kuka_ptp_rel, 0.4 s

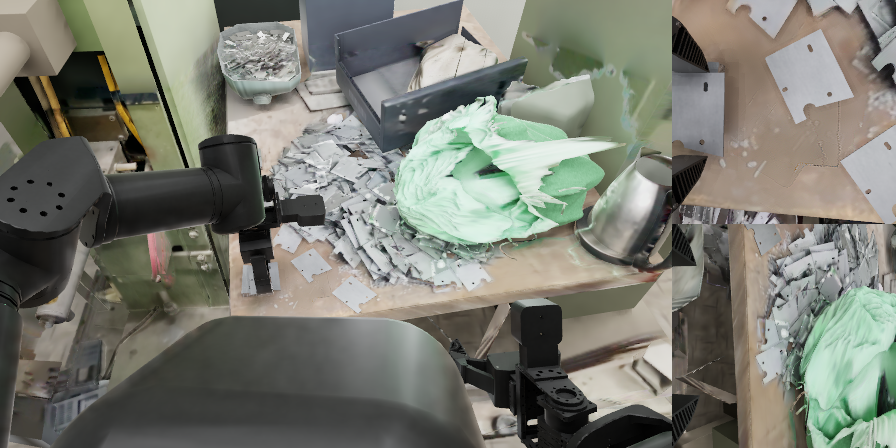R joints 22 -15 -15 -160 -39 80 -15, 367 -240 119, 79 9 -60, 12 -99 1, 94. L joints -98 17 -120 -71 51 52 -45, 541 131 32, 0 -1 -100, -98 -19 0, 68. Camera 15 -25 787, 66 2 -75, 1 -100 -2

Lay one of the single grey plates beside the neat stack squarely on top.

L: PTP_REL {A1 0.38, A2 0.42, A3 -1.57, A4 1.15, A5 -2.40, A6 -4.11, A7 -1.66}
L: GRIP(54.5)
